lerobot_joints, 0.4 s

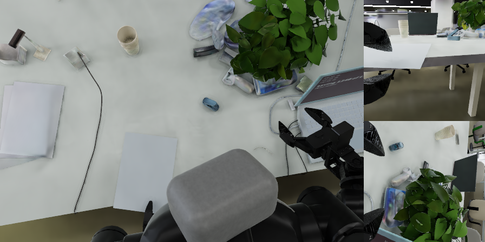R joints 58 -9 -48 -160 -31 44 32, 272 -328 237, 79 24 -57, 28 -96 -1, 92. L joints 64 21 -17 -94 -83 12 50, 50 187 1, 91 -27 -31, -29 8 -95, 41. Camera 156 48 1130, 17 -3 -98, -18 -98 0
{"right_j1.pos": 58.2, "right_j2.pos": -9.1, "right_j3.pos": -48.0, "right_j4.pos": -159.9, "right_j5.pos": -30.6, "right_j6.pos": 43.8, "right_j7.pos": 31.9, "right_grip.pos": 100, "left_j1.pos": 64.2, "left_j2.pos": 21.5, "left_j3.pos": -17.0, "left_j4.pos": -93.6, "left_j5.pos": -83.0, "left_j6.pos": 11.7, "left_j7.pos": 50.2, "left_grip.pos": 45}

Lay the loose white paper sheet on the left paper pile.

{"right_j1.pos": 58.2, "right_j2.pos": -9.1, "right_j3.pos": -48.0, "right_j4.pos": -159.9, "right_j5.pos": -30.6, "right_j6.pos": 43.8, "right_j7.pos": 31.9, "right_grip.pos": 100, "left_j1.pos": 64.2, "left_j2.pos": 21.8, "left_j3.pos": -17.0, "left_j4.pos": -93.6, "left_j5.pos": -83.0, "left_j6.pos": 11.7, "left_j7.pos": 50.1, "left_grip.pos": 37}
